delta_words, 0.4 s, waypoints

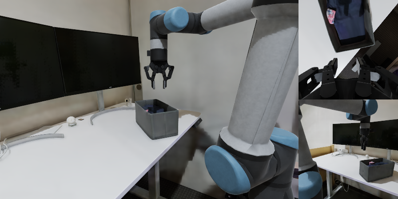R 41 105 752, -1 100 -1, 100 1 10, 39. Camera 366, -1 22 97, 100 3 0

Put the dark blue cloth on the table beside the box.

R left 15 down 46 away 127 cw 12 close 3
